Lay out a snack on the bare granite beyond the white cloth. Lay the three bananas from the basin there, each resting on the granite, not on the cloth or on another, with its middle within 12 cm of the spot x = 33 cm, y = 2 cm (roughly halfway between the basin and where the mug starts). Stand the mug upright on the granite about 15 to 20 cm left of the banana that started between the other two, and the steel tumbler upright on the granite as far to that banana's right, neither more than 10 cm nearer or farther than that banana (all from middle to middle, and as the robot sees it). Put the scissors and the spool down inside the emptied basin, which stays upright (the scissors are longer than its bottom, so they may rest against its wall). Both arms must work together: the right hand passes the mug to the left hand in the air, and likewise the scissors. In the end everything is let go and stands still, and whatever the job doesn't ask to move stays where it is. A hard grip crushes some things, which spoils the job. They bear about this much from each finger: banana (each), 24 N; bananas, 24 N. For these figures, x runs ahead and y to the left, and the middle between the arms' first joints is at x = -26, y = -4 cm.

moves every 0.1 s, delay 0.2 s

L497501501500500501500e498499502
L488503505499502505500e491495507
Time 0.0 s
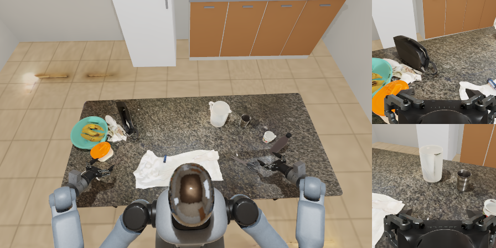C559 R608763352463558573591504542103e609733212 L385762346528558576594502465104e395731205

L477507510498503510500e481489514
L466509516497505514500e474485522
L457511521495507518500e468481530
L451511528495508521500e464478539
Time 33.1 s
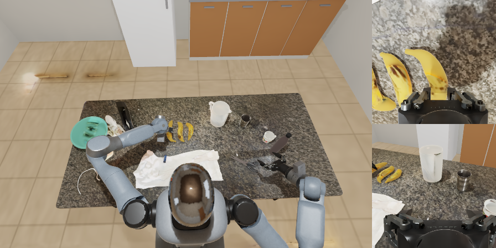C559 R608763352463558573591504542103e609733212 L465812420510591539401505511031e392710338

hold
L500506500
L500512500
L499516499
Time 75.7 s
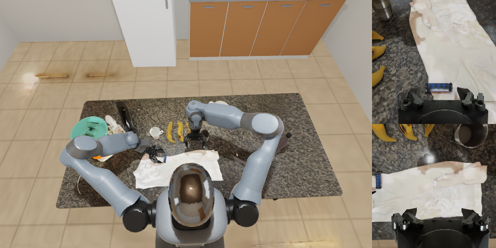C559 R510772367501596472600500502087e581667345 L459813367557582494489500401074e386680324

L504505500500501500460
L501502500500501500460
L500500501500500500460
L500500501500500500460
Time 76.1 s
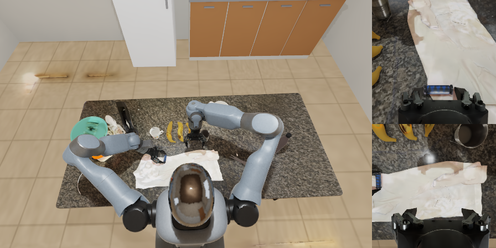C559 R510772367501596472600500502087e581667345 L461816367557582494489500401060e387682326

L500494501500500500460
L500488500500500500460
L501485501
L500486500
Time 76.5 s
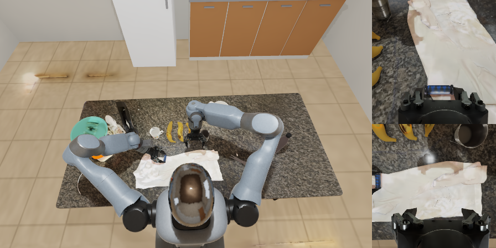C559 R510772367501596472600500502087e581667345 L461815367557582493488500401056e387681326

L499491500
L499497500
hold
hold
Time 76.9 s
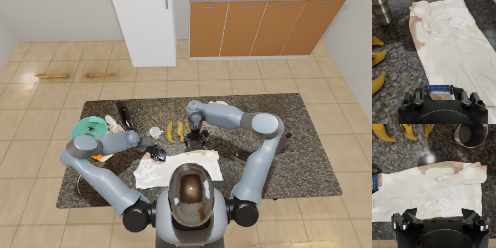C559 R510772367501596472600500502087e581667345 L461810367557582494488500401056e386678323

hold
L487497511501496502490e497498495
L451490539503488506490e490493484
L406477569505477509490e482488470
L367461583507467511490e476488458
L413471552505479507490e485493472
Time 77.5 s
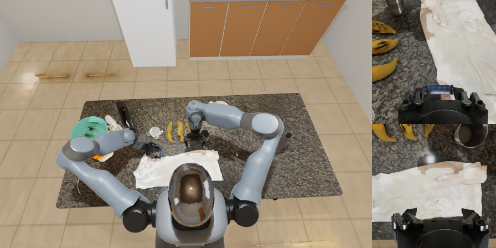C559 R510772367501596472600500502087e581667345 L442806380551586504505502400056e383677317

L407464541505477504490e485496471
L377450535504468502490e480498460
L406464527504477502490e485500471
L425468513503481500490e489503477
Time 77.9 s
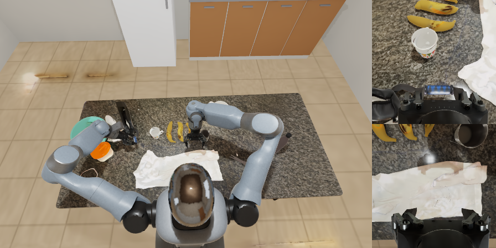C559 R510772367501596472600500502087e581667345 L403793395540589523538507408056e377674305

L422465505502478497490e488504473
L431471504503482498490e490505477
L473488501502493500490e496502491
L495495502
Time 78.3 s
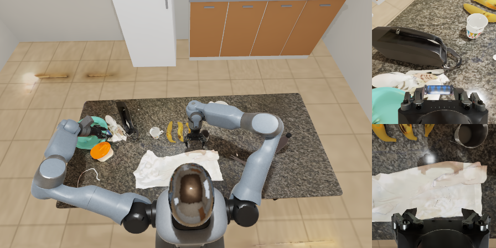C559 R510772367501596472600500502087e581667345 L366779399530587538567510426056e372675293

hold
hold
hold
L495503503499497499490e501501504
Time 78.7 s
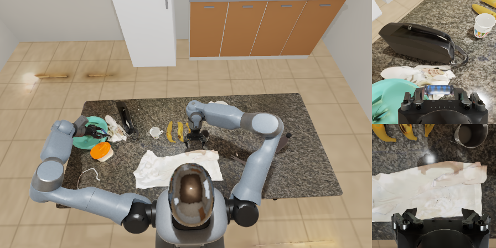C559 R510772367501596472600500502087e581667345 L365778399529587540567511427056e371676292

L481511510498489499490e502505513
L463522518496480499490e504510523
L449532521494472499490e506516532
L440542518493468500490e507523537
L439547511492468501490e508529537
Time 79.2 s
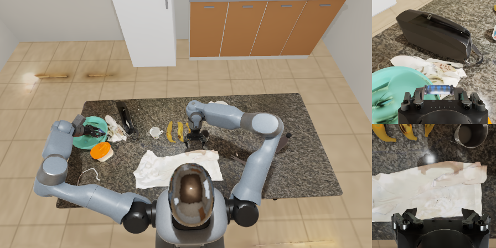C559 R510772367501596472600500502087e581667345 L352786405521588542586504448056e372681300

L444549503491470501490e508533534
L454545498492474501490e507533528
L465536495494480501490e505527519
L479522495497488501490e503517511
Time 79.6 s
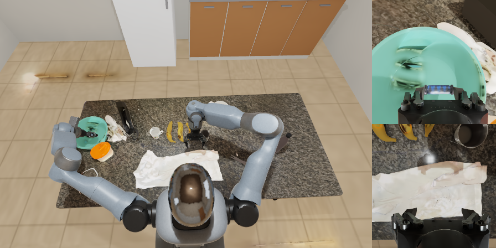C559 R510772367501596472600500502087e581667345 L330805406504593537600499491056e374691313

L491508499499496501490e502506504
L498501501
hold
hold
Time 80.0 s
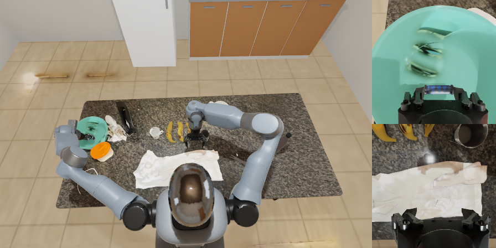C559 R510772367501596472600500502087e581667345 L325811405500594534600500501056e375697317

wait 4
L501506500
L500512500
L500515500
L499514500
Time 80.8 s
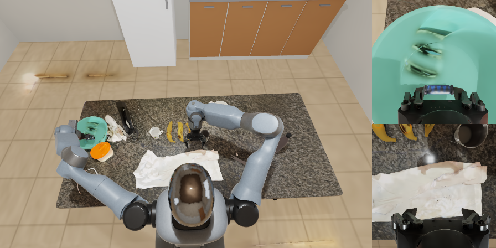C559 R510772367501596472600500502087e581667345 L325812405500594534600500501056e376698317

L499507501500500500514
L499502500500500500514e504498505
L500499501500500500511e504496505
hold
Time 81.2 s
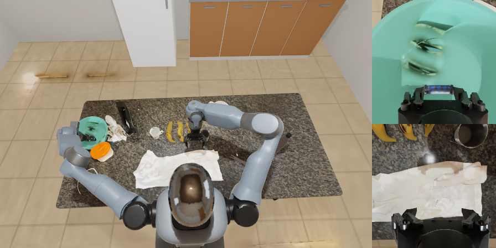C559 R510772367501596472600500502087e581667345 L325817405500594534600500501061e376701319

L499493501
L499487500
L499485500
L499486498
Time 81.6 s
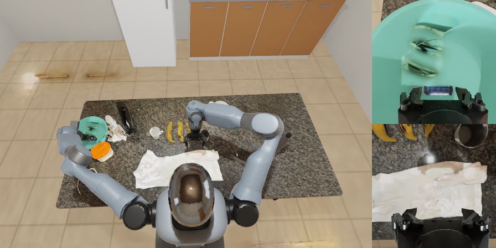C559 R510772367501596472600500502087e581667345 L326815406500594534600500500068e377699320

L499486498e503486500
L499486498e504485501
L500492499
L501497501
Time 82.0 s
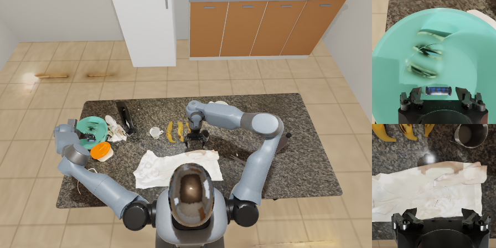C559 R510772367501596472600500502087e581667345 L325809405500594534600500501068e377695319

hold
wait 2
R498500498499502502500e504501499
R493499493497507505500e511503496
R487496487494514510500e520505493
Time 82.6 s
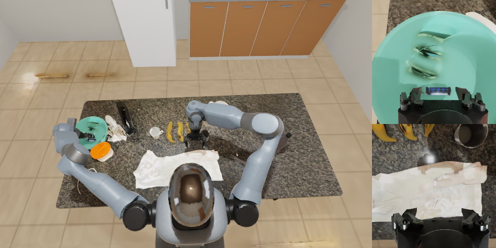C559 R509772367499596472600501501087e583667345 L325808405500594534600500501068e378694319

R480493483491519515500e530509489
R477488484489525518500e537513485
R473481488487531520500e543516481
R474473496485535522500e547520475
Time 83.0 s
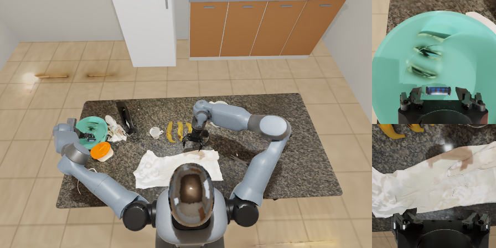C559 R501768361471589464594519471087e594671340 L325808405500594534600500501068e378694320

R479468507483539523500e549523469
R488466519481543523500e549526463
R501468528479544521500e548530457
R517473533477544519500e545533452
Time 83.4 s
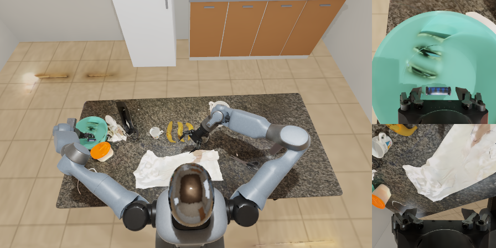C559 R491756364430566473558531425087e611678331 L325808405500594534600500501068e378694320

R531482535476544517500e541534446
R543494530474543515500e535535441
R550508519472540513500e529535439
R552519506471535511500e522534438
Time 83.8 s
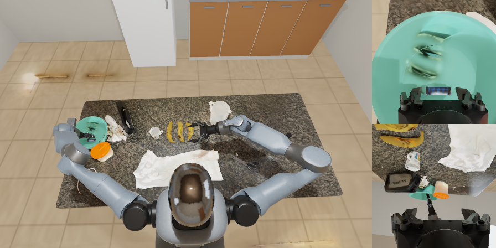C559 R500745380409541511490505401087e630691311 L325808405500594534600500501068e378694320

R549527492470531510500e515533438
R543532479471526508500e509531439
R534532468473520507500e503529442
R525528463475516507500e498525447
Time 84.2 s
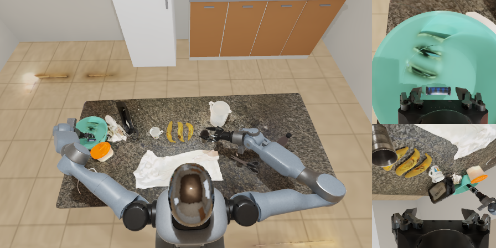C559 R522754384418541540444460427087e639705286 L325808405500594534600500501068e378694320

R516524461478512507500e495522453
R507518463482508506500e493519460
R503513467486505504500e493514468
R500508475490503503500e494510476
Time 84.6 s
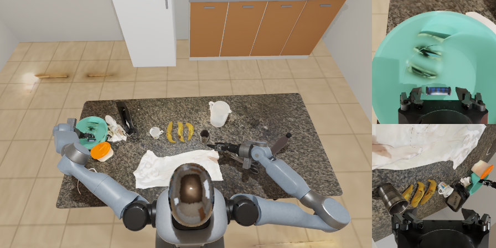C559 R533767368424550541436432464087e639716264 L325808405500594534600500501068e378694320

R500504485495502502500e496506486
R500501494e498502494
R499500498
hold
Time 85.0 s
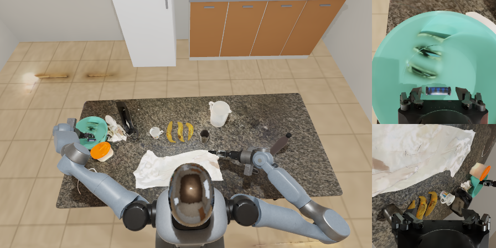C559 R534769361424552539437428472087e638719256 L325808405500594534600500501068e378694320

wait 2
R501501501499501501500e500500500
R507502507498504501500e500500500
R516504515497508502500e500500500
R524506522495512503500e500499499
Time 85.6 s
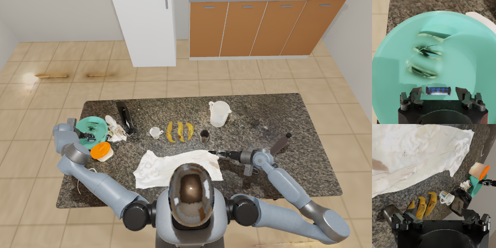C559 R534769362424552539437427474087e638719256 L325808405500594534600500501068e378694320

R533510528493517503500e500500499
R542513531491520504500e500500498
R549517529489522505500e499500498
R558524527486525505500e499499497
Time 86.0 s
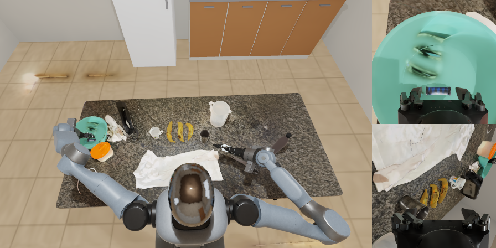C559 R544771372431552550437423493087e638719256 L325808405500594534600500501068e378694320

R563529522484527505500e499499497
R567532516482528506500e499500497
R567536506480528507500e499500497
R565539496478528508500e499499497
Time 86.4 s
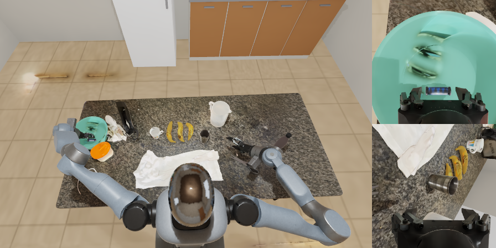C559 R570783384450561561451422538087e638719255 L325808405500594534600500501068e378694320

R560540486477527510500e499499497
R554538478476526511500e499499497
R546536472476524512500e499500497
R535530468477522513500e499500497
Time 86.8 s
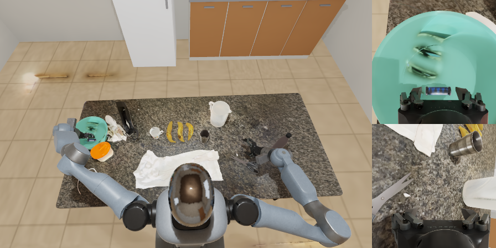C559 R595799380463576553484439578087e637718254 L325808405500594534600500501068e378694320

R526525465477520513500e499499497
R518519466479518514500e499499498
R511512469482516514500e499499498
R507507472484514514500e499500497
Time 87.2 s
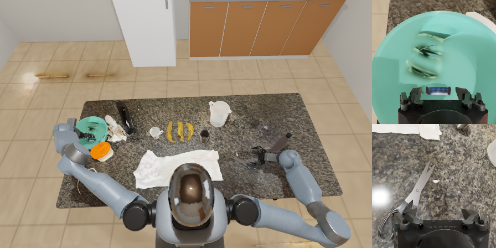C559 R604808368461584538515466593087e637718253 L325808405500594534600500501068e378694320

R503503477486511512500e500500498
R501501483489509510500e500500499
R500499488493506508500e500500499
R501500493496503504500e500500499
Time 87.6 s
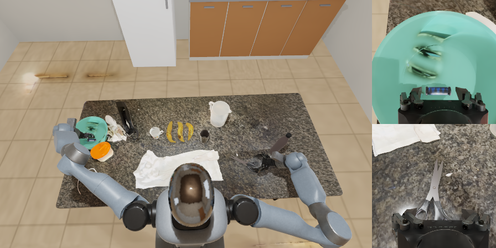C559 R606810356450583525538495592087e637718252 L325808405500594534600500501068e378694320

R502501497e500500499
hold
hold
hold
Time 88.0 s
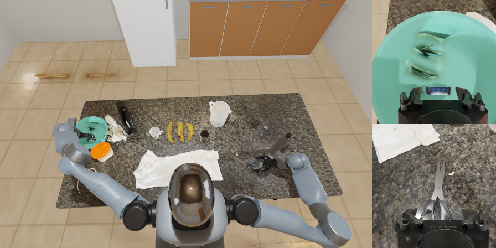C559 R606810355448582523541500591087e637718252 L325808405500594534600500501068e378694320

hold
R496503501500501500479
R493506502500501500479
R491508503500501500486
R492508504
R494504502
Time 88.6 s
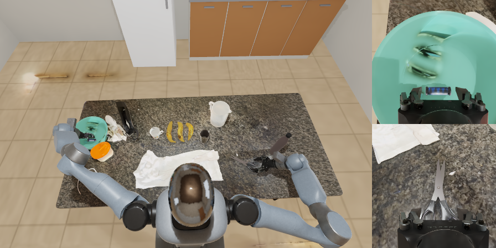C559 R605812355448582524542500591068e637718253 L325808405500594534600500501068e378694320

R495504502
R495506503
R495506502
R496505503
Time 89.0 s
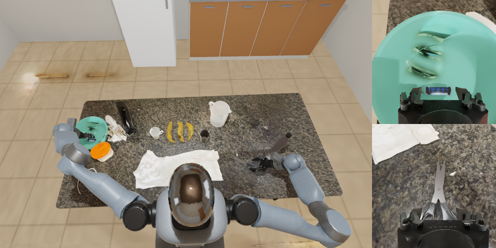C559 R603815356449582524543500590067e638717254 L325808405500594534600500501068e378694320

R496505503
R496505503
R497504502
R499501502501500500460
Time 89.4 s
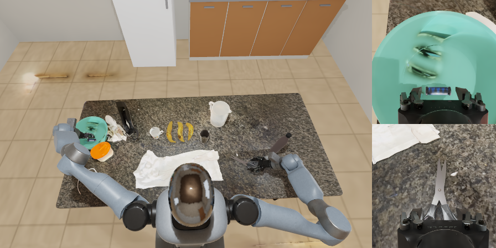C559 R601817356449582524542500591067e638717256 L325808405500594534600500501068e378694320

R500499501501500500460
R500499501500500500460
R500500501500500500461
R500500501500500500461
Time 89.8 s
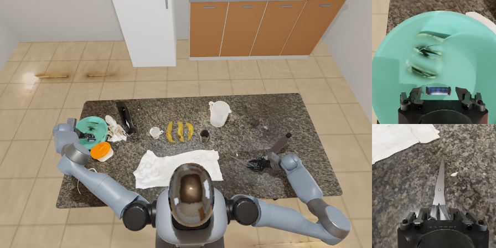C559 R600818357448582524543500591040e638716257 L325808405500594534600500501068e378694320

R500499500500500500461
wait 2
R500494501
R500488501
R500485501
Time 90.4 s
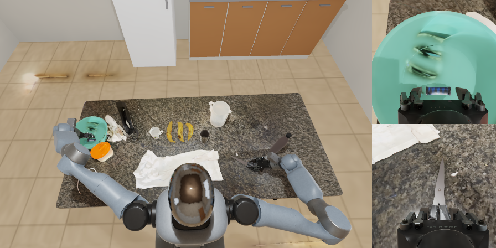C559 R600818356448582524543500591040e638717257 L325808405500594534600500501068e378694320

R499486500
R499492501
R499497501
hold
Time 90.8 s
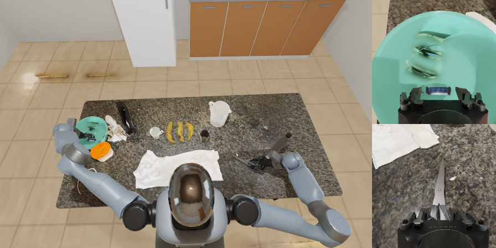C559 R600812357448582524543500590040e638717254 L325808405500594534600500501068e378694320

hold
R497497505501500500490e501499502
R488489519503500502490e503497510
R474479538506501503490e506493522
R460470554508501504490e508489533
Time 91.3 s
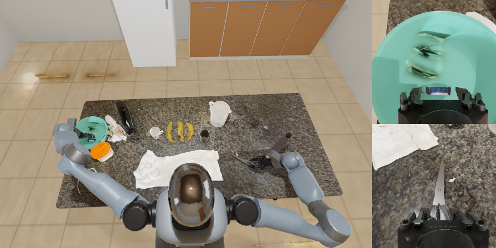C559 R599811359448582525543500590040e638717256 L325808405500594534600500501068e378694320

R445462561509500506490e508485543
R434457563508501506490e506482551
R425456559507501506490e502479557
R415459550505500507490e498477561
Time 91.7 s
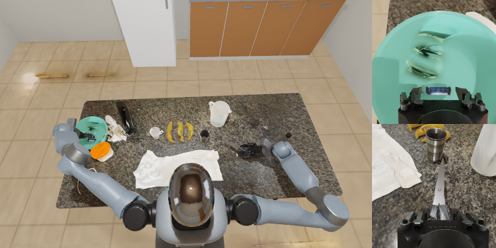C559 R580797381443574536546493588040e640712271 L325808405500594534600500501068e378694320

R411465538501501506490e492474564
R411471526499501503490e486473565
R411479512497500501490e480473563
R416489498495499499490e474473560
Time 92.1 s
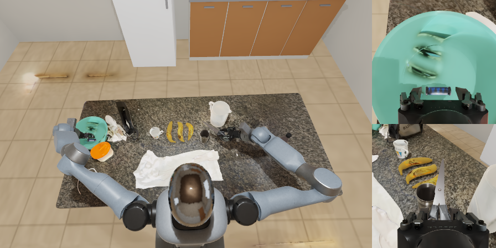C559 R540779402438566541551494586040e635701299 L325808405500594534600500501068e378694320

R425498487494499496490e470474555
R436506478493499494490e468477549
R447510472493498493490e467479542
R460512471494498492490e469482534
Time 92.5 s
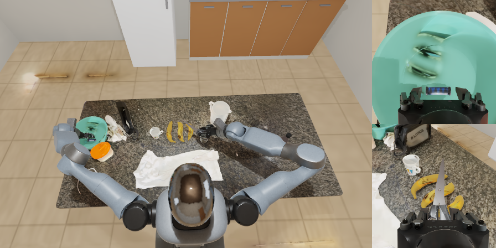C559 R512777398441572537551499586040e625691320 L325808405500594534600500501068e378694320

R471512474495498492490e473486527
R480510479497498494490e479490519
R489505488498499496490e488494510
R497502495e496498504
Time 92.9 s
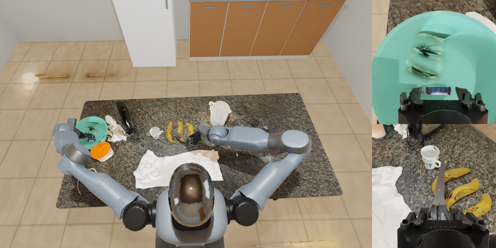C559 R497783386449581529549500587040e613684333 L325808405500594534600500501068e378694320

hold
hold
hold
hold
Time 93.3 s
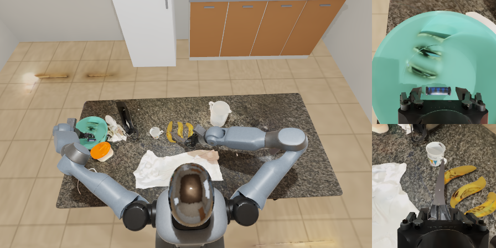C559 R496783384450582528549500587040e610683335 L325808405500594534600500501068e378693319

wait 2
L511492508503504498500e498496496
L538471528510514494500e496489491
L567443544518525489500e494483485
L581425542520531487500e494482482
L574427527517529490500e494485483
L548449512511520495500e495490487
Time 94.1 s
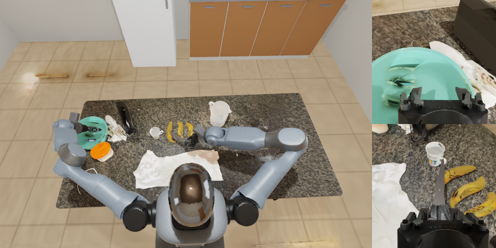C559 R496783384451582528549500587040e610683335 L345792418520586547596492473068e377689316

L519479503505508498500e498496494
L502497499
L498502498
hold
